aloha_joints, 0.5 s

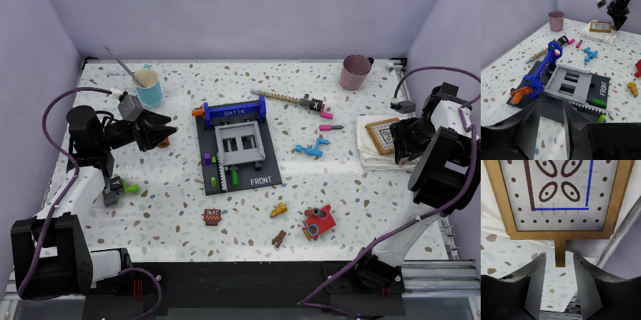R joints -27 111 82 -53 -8 -40, 330 -465 49, 20 6 -98, 24 -97 -1, 38. L joints 5 73 38 28 66 7, 333 183 222, 49 -87 -6, -87 -49 0, 27. Camera -168 10 949, 48 0 -88, -1 -100 0
[0.094, 1.273, 0.659, 0.482, 1.149, 0.123, 0.32, -0.466, 1.930, 1.432, -0.919, -0.143, -0.691, 0.44]

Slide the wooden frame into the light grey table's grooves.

[0.095, 1.276, 0.658, 0.477, 1.151, 0.122, 0.31, -0.467, 1.906, 1.475, -0.968, -0.141, -0.674, 0.00]
